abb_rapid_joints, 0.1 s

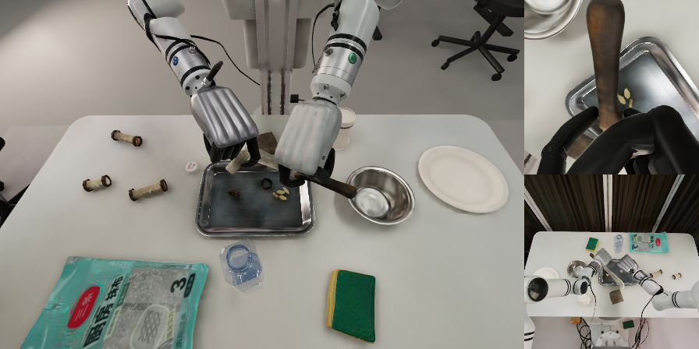R joints 75 -87 -7 -86 -43 53 -38, 470 -66 121, -7 27 -96, 68 72 15, 19, tips -32 95 115, -51 112 136, -39 71 78, -49 76 61, -64 78 50. L joints -93 -87 8 -81 7 36 57, 498 64 119, -12 -2 -99, 79 -61 -9, 23, tips 20 95 120, 42 117 141, 33 73 79, 47 77 69, 61 81 58. Camera 719 7 469, -53 -6 -84, -5 100 -4
T_ROB_R: MoveAbsJ [75.4,-87.2,-7.2,-85.7,-43.3,52.7,-37.7], vmax, fine, tool0;
T_ROB_R: g_MoveTo 19.2;
T_ROB_R: Set_thumb [-32.0,95.1,115.2];
T_ROB_R: Set_index [-50.7,112.0,136.1];
T_ROB_R: Set_middle [-38.5,70.6,77.6];
T_ROB_R: Set_ring [-49.0,75.5,61.0];
T_ROB_R: Set_little [-63.9,78.3,49.8];
T_ROB_L: MoveAbsJ [-92.8,-86.5,8.2,-81.0,6.6,36.4,56.8], vmax, fine, tool0;
T_ROB_L: g_MoveTo 23.0;
T_ROB_L: Set_thumb [19.6,94.9,119.6];
T_ROB_L: Set_index [41.7,117.0,141.4];
T_ROB_L: Set_middle [32.6,73.3,79.2];
T_ROB_L: Set_ring [47.1,77.1,69.1];
T_ROB_L: Set_little [61.0,81.3,58.4];

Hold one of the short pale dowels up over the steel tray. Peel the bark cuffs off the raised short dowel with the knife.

T_ROB_R: MoveAbsJ [71.4,-84.3,-5.2,-86.1,-50.4,51.3,-27.3], vmax, fine, tool0;
T_ROB_R: g_MoveTo 0.0;
T_ROB_R: Set_thumb [-32.0,95.0,115.4];
T_ROB_R: Set_index [-50.8,112.6,136.3];
T_ROB_L: MoveAbsJ [-87.9,-77.5,8.7,-96.7,8.0,46.4,55.2], vmax, fine, tool0;
T_ROB_L: g_MoveTo 0.0;
T_ROB_L: Set_thumb [19.7,94.8,119.8];
T_ROB_L: Set_index [41.7,116.8,141.3];
